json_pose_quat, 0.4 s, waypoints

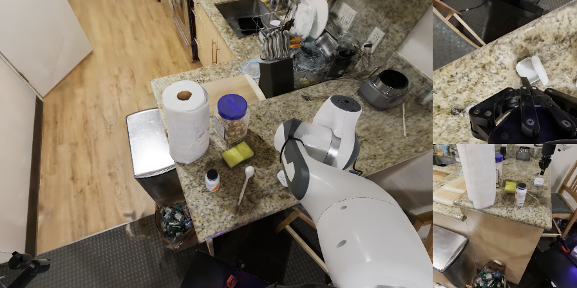R 527 45 76, -6 2 -100, -30 95 4, 0. Camera 102 179 804, 49 21 -85, 39 -92 0
{"arm": {"position": [0.527, 0.045, 0.076], "rotation": [0.028, 0.155, -0.987, -0.014], "gripper": 0.000}}

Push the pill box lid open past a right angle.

{"arm": {"position": [0.546, 0.045, 0.066], "rotation": [0.092, 0.294, -0.940, -0.145]}}
